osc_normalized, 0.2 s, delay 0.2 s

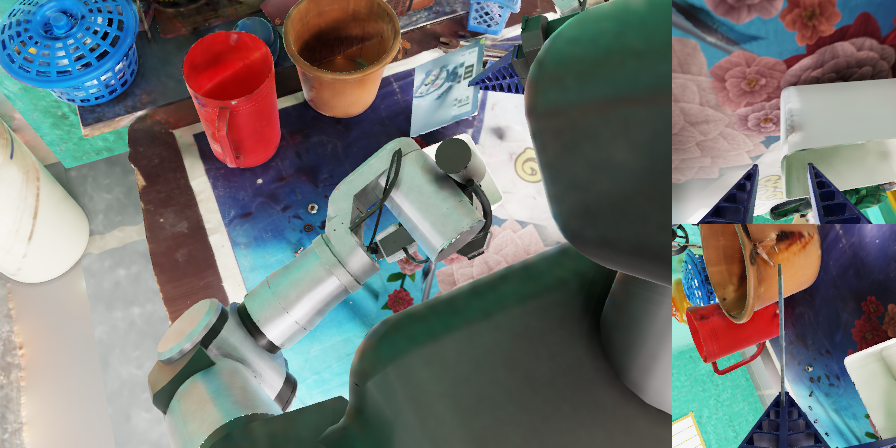R 401 -185 195, 50 64 -59, -43 -40 -81, 1. L 273 -137 64, 15 -44 -88, 99 1 16, 37. Camera 20 185 842, 37 -16 -91, -40 -92 0

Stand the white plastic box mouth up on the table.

[0.000, 0.000, 0.000, 0.000, 0.000, 0.000, 1.00, 0.002, -0.012, -0.021, -0.004, -0.002, -0.001, 0.35]
